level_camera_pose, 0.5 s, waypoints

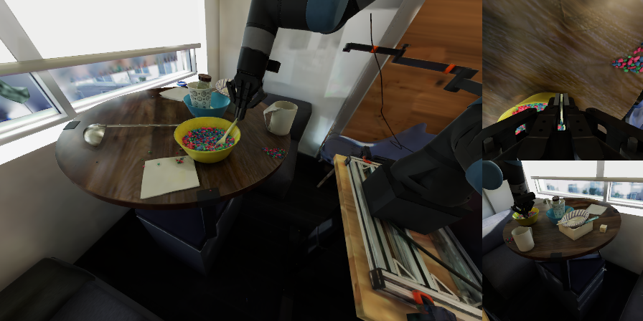R 15 198 426, -16 96 -23, 82 0 -57, 3. Camera 292, 7 67 74, 100 -10 0
R504549357484596477582500443003

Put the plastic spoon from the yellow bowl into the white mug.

R521514369514597520582500443000
